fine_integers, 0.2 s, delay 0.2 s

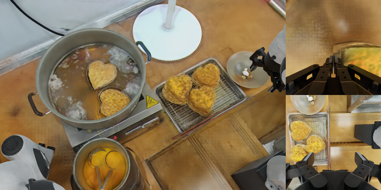R 322 -372 426, -4 -1 -100, -100 1 4, 85. L 565 467 63, 4 7 -100, -75 66 1, 3. Camera 196 171 1182, 34 -20 -92, -51 -86 0
32202,-37231,42571,21864,-22104,-316,8497,56498,46720,6331,-12613,28010,684,294

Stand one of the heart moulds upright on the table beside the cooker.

32197,-37231,42566,21863,-22104,-319,8498,57003,47110,6333,-12653,27694,677,0
